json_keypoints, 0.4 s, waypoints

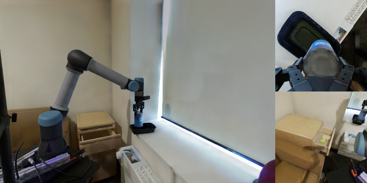R 532 -319 200, -1 1 -100, -99 10 1, 71. Camera -458 -813 531, 88 45 -13, 46 -89 1
{"arm": {"points": [532.8, -319.4, 320.4, 577.1, -323.3, 200.0, 487.0, -314.1, 200.7]}}

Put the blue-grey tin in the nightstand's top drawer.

{"arm": {"points": [493.2, -241.8, 393.2, 517.9, -240.3, 273.1, 467.5, -242.9, 273.3]}}
